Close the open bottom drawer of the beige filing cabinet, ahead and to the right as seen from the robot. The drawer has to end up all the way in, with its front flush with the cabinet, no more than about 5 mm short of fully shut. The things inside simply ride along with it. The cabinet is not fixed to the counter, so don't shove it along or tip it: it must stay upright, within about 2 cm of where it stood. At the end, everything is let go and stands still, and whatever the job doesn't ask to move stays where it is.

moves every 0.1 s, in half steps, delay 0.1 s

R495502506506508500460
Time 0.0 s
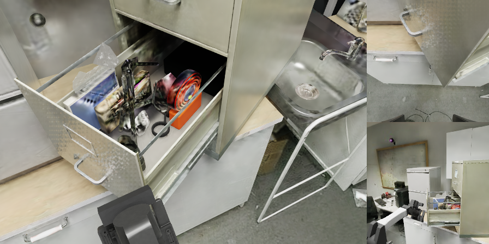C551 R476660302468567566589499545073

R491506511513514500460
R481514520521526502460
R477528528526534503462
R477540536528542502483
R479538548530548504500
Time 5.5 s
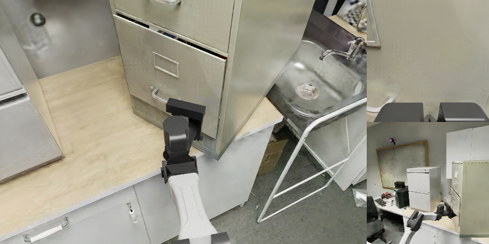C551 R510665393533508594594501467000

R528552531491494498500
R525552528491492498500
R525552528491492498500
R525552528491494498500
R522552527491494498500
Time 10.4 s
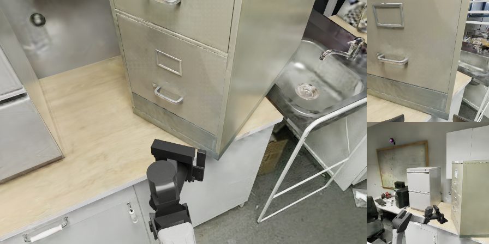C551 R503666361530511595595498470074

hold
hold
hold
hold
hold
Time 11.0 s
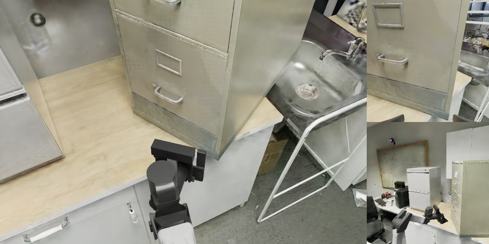C551 R503666361530511595595498470074

done
